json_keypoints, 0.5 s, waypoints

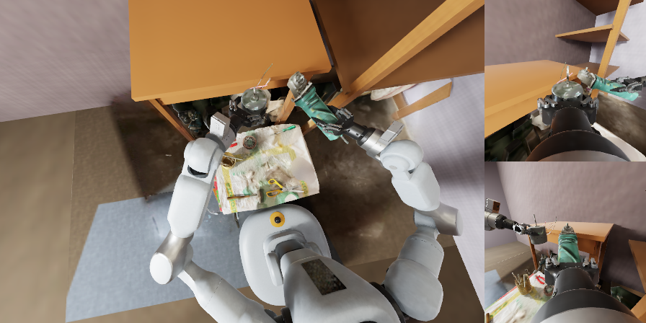R 628 -193 461, 82 50 -28, 52 -85 -1, 67. L 711 40 495, 62 -71 -34, -75 -66 2, 92. Camera 398 174 1022, 20 -5 -98, -26 -97 0
{"right": {"points": [529.6, -253.6, 494.2, 605.1, -156.0, 461.5, 650.5, -230.4, 460.3]}, "left": {"points": [637.1, 125.4, 536.4, 669.1, 3.3, 496.4, 752.9, 77.1, 494.1]}}

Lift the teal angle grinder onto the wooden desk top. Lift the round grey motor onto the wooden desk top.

{"right": {"points": [556.8, -253.2, 548.1, 647.6, -175.6, 522.0, 670.4, -216.1, 522.2]}, "left": {"points": [662.8, 122.9, 594.6, 715.7, 15.8, 557.3, 766.8, 64.4, 557.1]}}
